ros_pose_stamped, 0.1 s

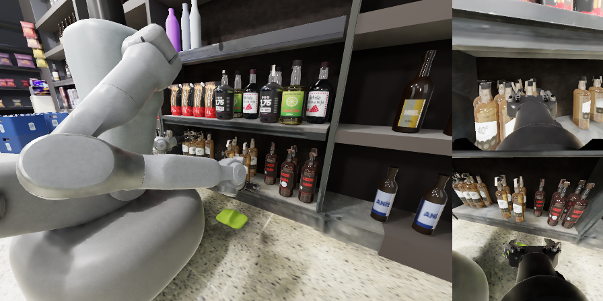R 300 -342 127, 78 20 -59, 27 -96 3, 97. L 620 256 242, 98 -18 2, -18 -98 0, 47. Camera -320 -655 517, 79 54 -29, 56 -83 0
right_pose: {position: {x: 0.2998, y: -0.3425, z: 0.1274}, orientation: {x: -0.883, y: -0.128, z: -0.449, w: 0.048}}
right_gripper: {position: 0.0966}
left_pose: {position: {x: 0.6199, y: 0.2556, z: 0.2417}, orientation: {x: 0.696, y: -0.063, z: 0.712, w: 0.065}}
left_gripper: {position: 0.0472}

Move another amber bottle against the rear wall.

left_pose: {position: {x: 0.5988, y: 0.2370, z: 0.2350}, orientation: {x: 0.700, y: -0.069, z: 0.708, w: 0.070}}
left_gripper: {position: 0.0477}
